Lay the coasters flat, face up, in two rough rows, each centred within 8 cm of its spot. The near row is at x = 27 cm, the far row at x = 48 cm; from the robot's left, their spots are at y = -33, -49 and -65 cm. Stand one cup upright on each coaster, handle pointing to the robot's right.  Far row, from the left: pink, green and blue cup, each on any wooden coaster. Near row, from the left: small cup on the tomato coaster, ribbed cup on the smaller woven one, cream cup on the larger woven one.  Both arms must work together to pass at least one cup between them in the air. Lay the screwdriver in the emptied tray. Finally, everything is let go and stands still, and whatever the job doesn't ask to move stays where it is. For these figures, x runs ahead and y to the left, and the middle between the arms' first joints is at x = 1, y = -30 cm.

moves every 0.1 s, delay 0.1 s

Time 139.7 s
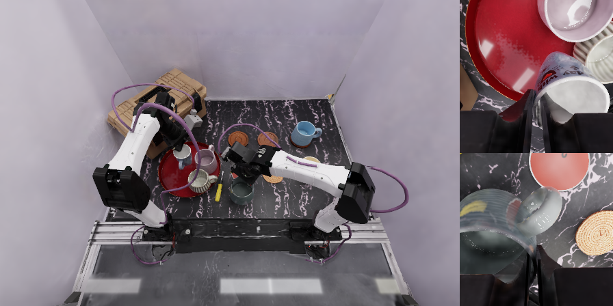C559 R515687330478594527563492578006 L444671359526595519563498422006

R534498548500537499495
R540495556500544498495
R542491560500548499495
R542489562501550499495
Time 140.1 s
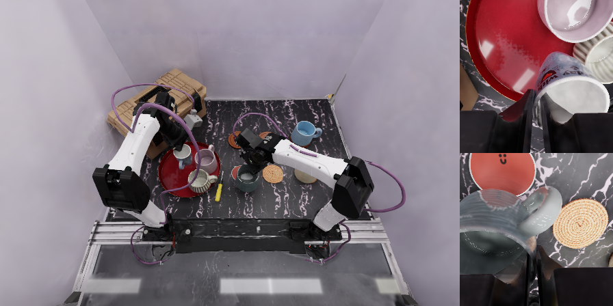C559 R525688344490594532585492552006 L444671359526595519563498422006

R544489560500550499495
R545490557500550498495
R546491556499551498495
R547492554498552497495
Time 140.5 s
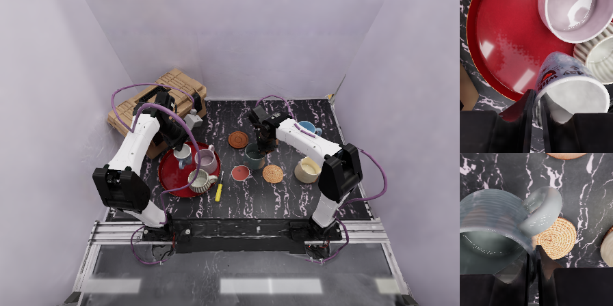C559 R537686365506594534600492505006 L444671359526594519563498422006

R545492549498549497495
R544492544498547497495
R539496531497540497495
R533498521496533497495
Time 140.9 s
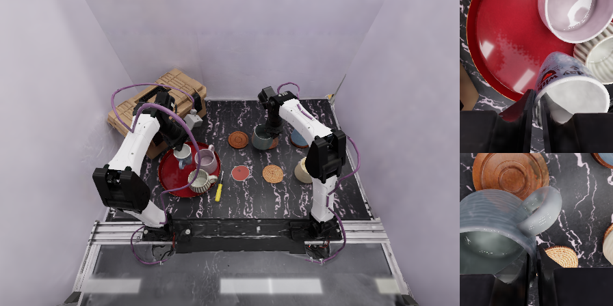C559 R549685387522594527589493454006 L444671359526594519563498422006

R524506508496524497495
R518512499495516496495
R512515493496510496495
R508516493497506496495
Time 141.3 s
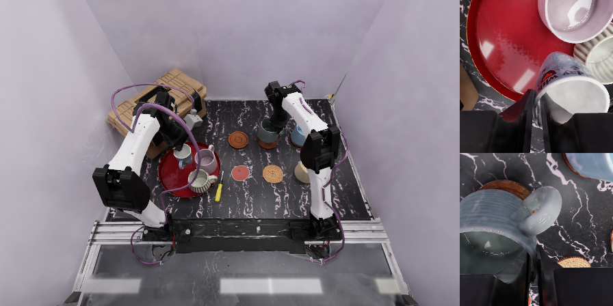C559 R554688392526594522579492439006 L444671359526594519563498422006

R507514493497504497495
R506507496498503497495
R505500499500502497495
R504498499
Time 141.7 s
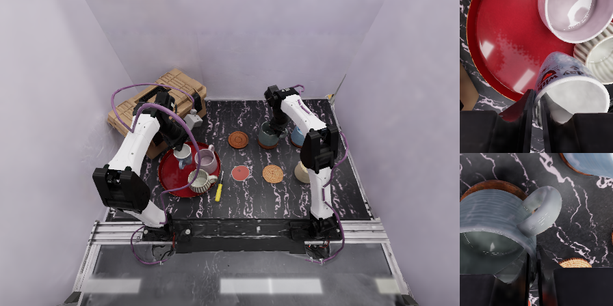C559 R555692390528594518577489437006 L444671359526594519563498422006

R504498499
R505498498500502497495
R505498498
R504498497
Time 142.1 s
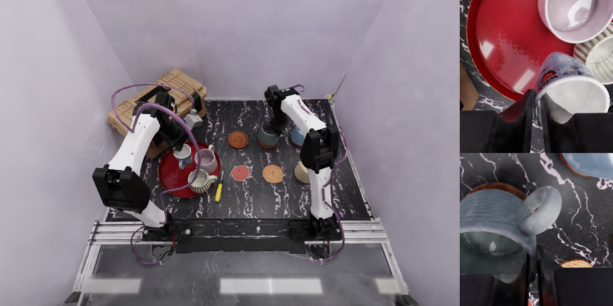C559 R555692391529594519577489436006 L444671359526594519563498422006

R503499497
R502499497
R501499497
R500499498
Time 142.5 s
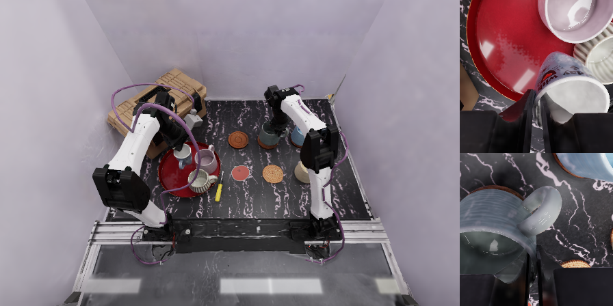C559 R556692390530593518576488436006 L444671359526594519563498422006

hold
hold
hold
hold
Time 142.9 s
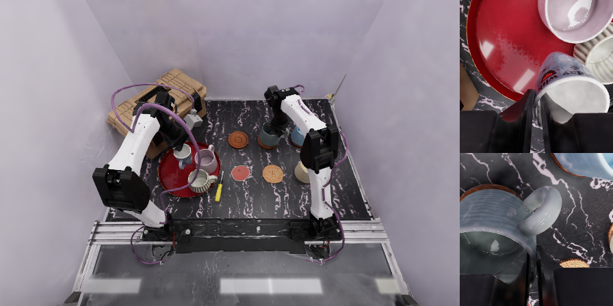C559 R556692390531594517576487436006 L444671359526594519563498422006

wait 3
R499502503500499501495 L506496498500497500495
R498505504500499502495 L511491497500495500495
R498508504 L525481496501488500495
R498511503 L537474495502483500495
R497514503 L554479484499474501495
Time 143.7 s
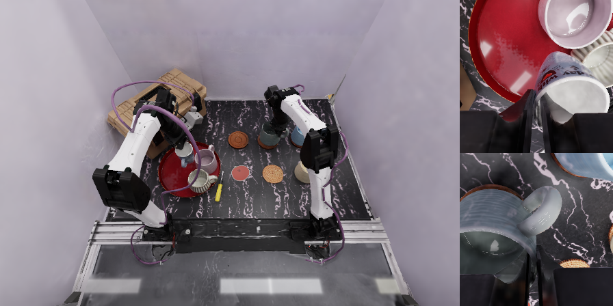C559 R556692390531594518576487436006 L450666360527593524568499427006

R497515503 L562488475496466501495
R498515501 L567498473496459500495
R498514500 L569502477498454500495
R499512499498500502514 L558512484499455501495
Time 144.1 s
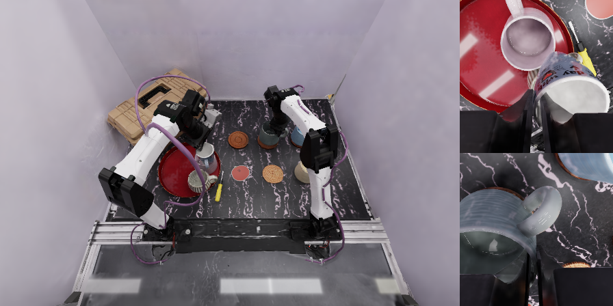C559 R556693391530593519576489436006 L470663353522594526582497442006

R499511499 L548523491499458502495
R499511499498499502506 L530530497498465503495
R498512498497499502495 L518529501500472504495
R498511496497499501525 L507522504501481504495
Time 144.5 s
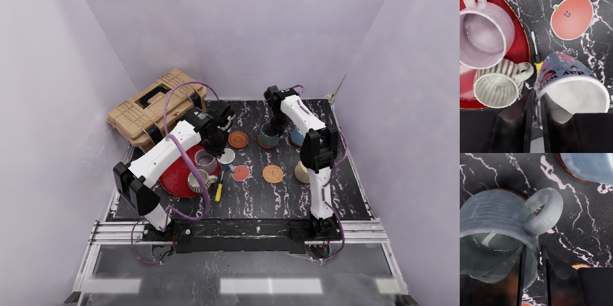C559 R556693392530593520576490436014 L487666347513595529596494474006

R498510495497499501529 L501517504502488505495
R498500496498499501521 L499515503501494506495
R498489499500499501500 L498515503501497506495
R497470502503500502500 L498516502500498506495
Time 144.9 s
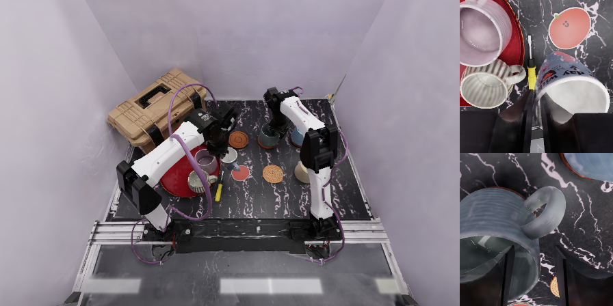C559 R555695391529594519576490436042 L488667348511594531598494483006

R496453503506500502500 L498515502500499506495
R496445502508499502500 L498514502500499506495
R497447497507498501500 L498510501500500504495
R490452499512495501500 L498504501
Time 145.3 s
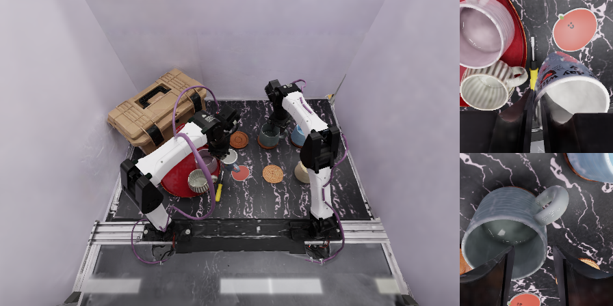C559 R554686394526593525576496435042 L488670348507595531599498484006

R482449506520491502500
R469447504528484502500 L499498500
R460446503535479501500 L499497500
R455450482537471497500 L499497499
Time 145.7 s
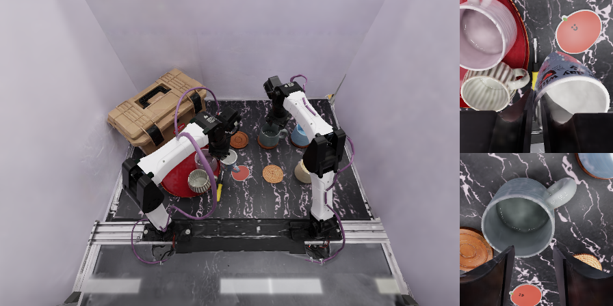C559 R549678392521590537582505443042 L488671348506595532599499484006

R452453466537465494500 L499498499
R451456449537460493500 L499498499
R450455442538457495500 L499498499
R452455440540457498500 L499498499
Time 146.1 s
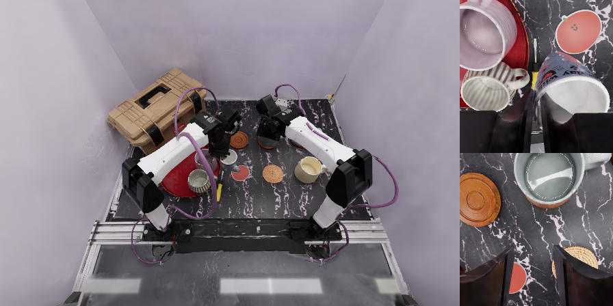C559 R535672374504577563597511480042 L488671348506595532599499484006

R452457438540457501500 L499498499
R454462437537457504506 L500498499
R456466435534456506506 L500498499
R463476440528460506500 L500498499
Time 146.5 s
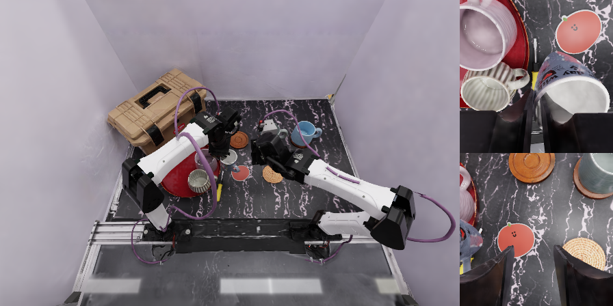C559 R523667349469556577595510531045 L488671348506595532599499484006

R468484443523462505500 L500498499
R475491457516470503500 L500498499
R480495468512476502500 L500498499
R486492483508486502500 L500498499
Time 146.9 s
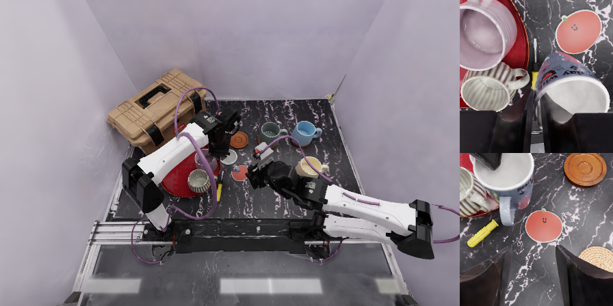C559 R516667331441542569577503564048 L488671348506595532599499484006

R489490492506492503500 L500498499
R491487497504495504500
R492487499503497505500
R493488499503498504500
